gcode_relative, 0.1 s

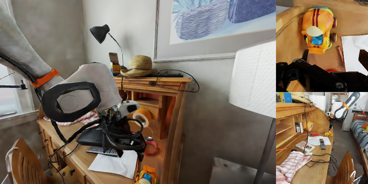R 520 -410 136, 20 -24 -95, -21 94 -28, 88. Camera 318 -598 435, 77 61 -19, 62 -79 1

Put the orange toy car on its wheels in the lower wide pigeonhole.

G91 G1 X-1.3 Y-4.7 Z0.3 A0.0 B0.0 C0.4 S87.6
